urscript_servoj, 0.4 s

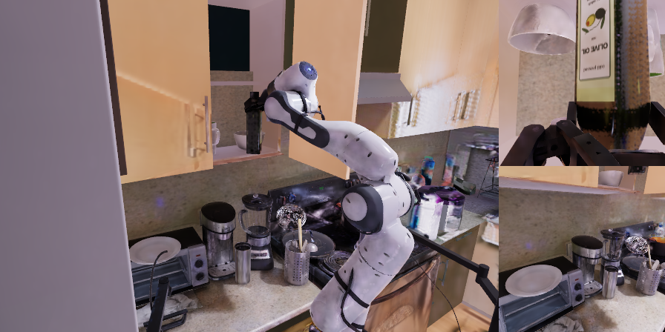R joints 8 -24 -10 -91 -5 134 -1, 550 -69 824, 91 -6 -41, 7 100 0, 72. Camera -437 655 926, 79 -56 -27, -58 -82 0
servoj([0.1420, -0.4261, -0.1776, -1.5949, -0.0934, 2.3305, -0.0119])
rq_move(47)

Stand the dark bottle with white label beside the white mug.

servoj([0.1560, -0.1989, -0.2096, -1.4167, -0.0444, 2.3777, -0.0255])
rq_move(162)
